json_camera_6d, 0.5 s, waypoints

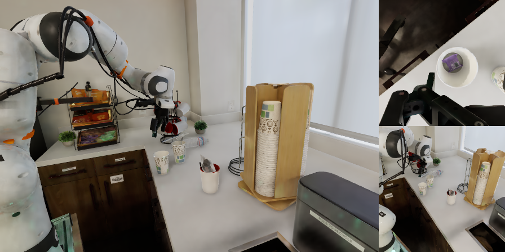R -163 44 979, -17 92 35, 35 -27 90, 88. Camera 521, -6 -96 -27
{"arm": {"position": [-0.163, 0.044, 0.979], "rotation": [-0.922, -0.276, 0.273, 0.347, -0.274, 0.897], "gripper": 0.088}}

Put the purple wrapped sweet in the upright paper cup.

{"arm": {"position": [-0.163, 0.045, 0.979], "rotation": [-0.922, -0.279, 0.268, 0.343, -0.269, 0.900], "gripper": 0.088}}
